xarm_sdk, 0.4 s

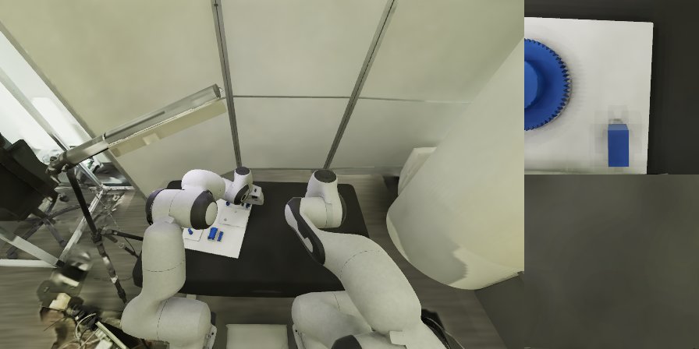R 332 -240 307, 1 0 -100, 2 -100 0, 78. L 579 45 57, -1 1 -100, -17 -99 0, 24. Camera -121 -32 1116, 66 -2 -75, -3 -100 0
right.set_servo_cartesian([331.8, -239.7, 306.6, 180.0, -0.7, 1.0])
right.set_gripper_position(847)
left.set_servo_cartesian([579.3, 45.3, 56.9, -179.8, 0.7, -9.7])
left.set_gripper_position(261)

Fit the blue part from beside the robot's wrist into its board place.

right.set_gripper_position(850)
left.set_servo_cartesian([593.3, 39.5, 32.4, -180.2, 0.1, -9.3])
left.set_gripper_position(254)
